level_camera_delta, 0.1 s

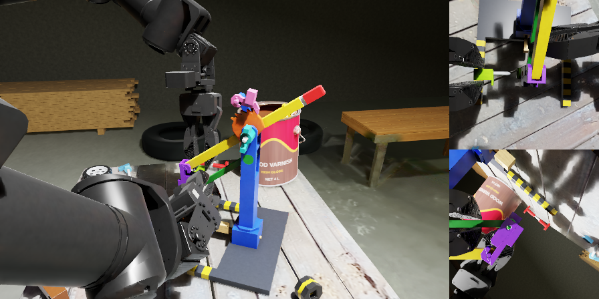R -31 330 573, 14 14 98, -60 -78 20, 11. L -50 344 670, 0 97 -24, -96 7 28, 17. Camera 467, 0 41 91, 100 0 0

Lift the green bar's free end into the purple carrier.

R499499501500500502489 L500500500500500500483
